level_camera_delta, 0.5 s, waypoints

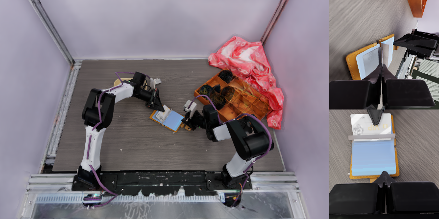R 82 945 465, -75 43 50, 55 0 83, 0. L -27 928 523, 87 48 -13, 44 -86 -27, 1. Camera 966, -1 87 49, 100 2 0

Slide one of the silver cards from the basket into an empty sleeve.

R502502501498501498500 L499485502501499500499
